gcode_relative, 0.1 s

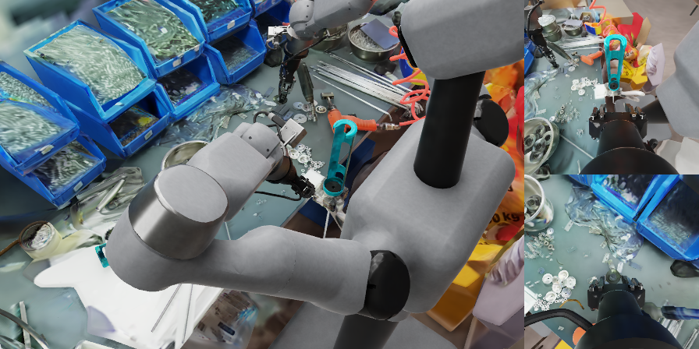R 567 -351 54, 16 13 -98, 62 -78 0, 47. L 258 -29 164, -8 -52 -85, -99 15 0, 54. Camera -71 542 1016, 39 -49 -78, -78 -62 0

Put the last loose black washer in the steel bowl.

T1 G91 G1 X-0.4 Y-0.2 Z-0.2 A0.0 B0.0 C0.0 S30.3
T2 G91 G1 X0.0 Y0.0 Z0.0 A0.0 B0.0 C0.0 S54.1
